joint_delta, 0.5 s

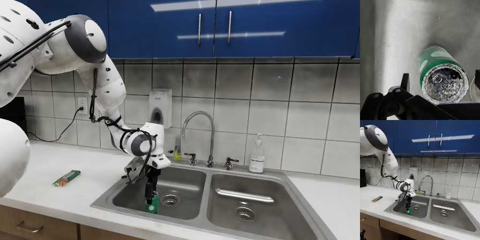R joints 17 43 -21 -114 30 149 51, 578 -58 -44, -3 2 -100, 98 19 -3, 87. Camera -101 -347 432, 96 24 -15, 25 -97 3

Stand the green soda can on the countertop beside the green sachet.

R504499497499500500500436
